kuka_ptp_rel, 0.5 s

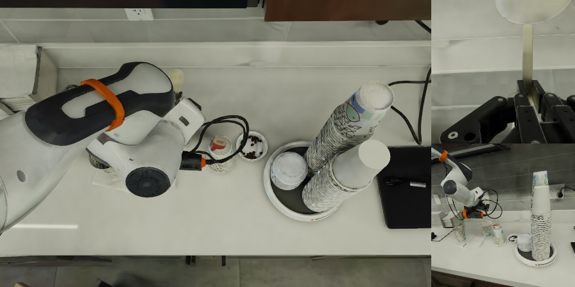R joints 44 17 -37 -125 127 159 -128, 658 86 216, 73 30 -61, -37 93 1, 9. Camera 331 -176 953, 32 16 -93, 42 -91 -1

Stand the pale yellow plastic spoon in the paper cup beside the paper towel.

PTP_REL {A1 -0.03, A2 0.55, A3 0.04, A4 0.49, A5 0.19, A6 -0.22, A7 0.19}
GRIP(0.3)
